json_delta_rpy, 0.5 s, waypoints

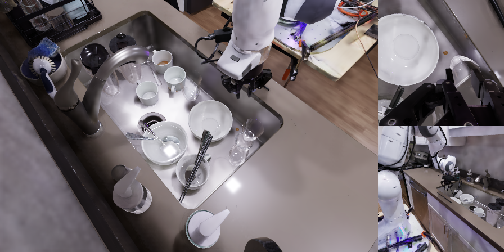R 525 173 23, -13 8 -99, -76 63 15, 30. Camera 903 339 536, -31 -34 -89, -74 67 0

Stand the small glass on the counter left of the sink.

{"arm": {"position": {"x": 23.5, "y": 46.4, "z": -97.6}, "rotation": {"roll": 2.7, "pitch": 6.2, "yaw": -13.8}}}
